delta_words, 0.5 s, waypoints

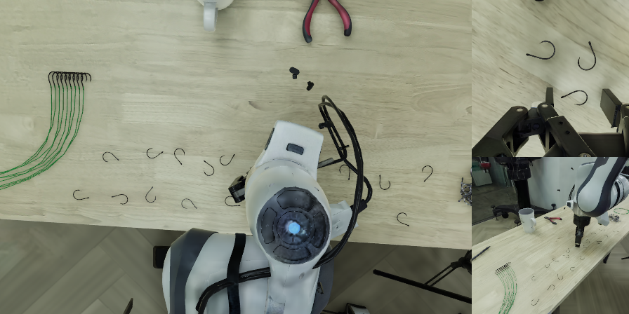R 44 734 -126, -1 100 -1, -89 -1 -46, 54. Camera 751, -2 99 -15, 100 2 0

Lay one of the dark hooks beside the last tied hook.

R right 1 down 8 away 5 tipaway 0 open 1
